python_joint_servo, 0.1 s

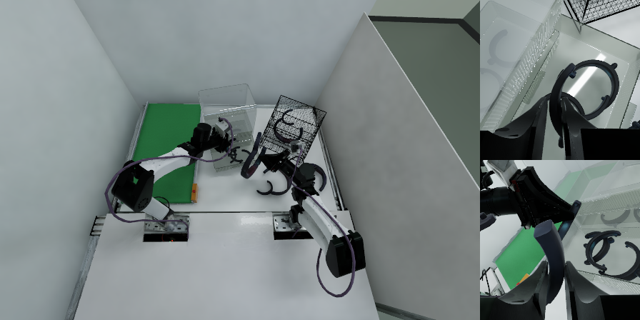R joints 10 40 12 35 -31 39, 239 -135 243, 70 71 9, 61 -53 -59, 14. L joints -28 88 55 9 17 4, 351 20 184, 56 -72 -41, -77 -64 6, 12. Camera -164 1 964, 47 -4 -88, -2 -100 4
right.servo_j([0.182, 0.693, 0.202, 0.612, -0.544, 0.687])
right.gripper.move(0.014)
left.servo_j([-0.488, 1.540, 0.953, 0.153, 0.298, 0.072])
left.gripper.move(0.012)

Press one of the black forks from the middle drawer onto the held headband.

right.servo_j([0.330, 0.714, 0.216, 0.713, -0.687, 0.865])
right.gripper.move(0.000)
left.servo_j([-0.482, 1.429, 0.926, 0.350, 0.403, -0.291])
left.gripper.move(0.000)
